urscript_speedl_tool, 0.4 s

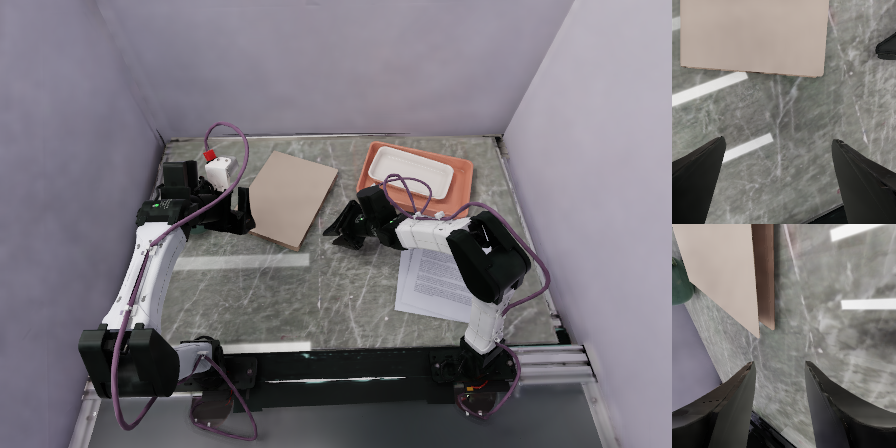R -2 884 522, -60 67 44, 65 73 -21, 40. L -230 741 480, 36 71 60, 93 -20 -32, 86. Camera 957, 1 85 53, 100 -1 0

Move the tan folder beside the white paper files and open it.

speedl(in_tool([-0.009, 0.092, 0.109, 0.03, -0.01, 0.10]), a=5) # right
rq_move(136) # right
speedl(in_tool([0.000, 0.000, 0.000, 0.00, 0.00, 0.00]), a=5) # left
rq_move(0) # left
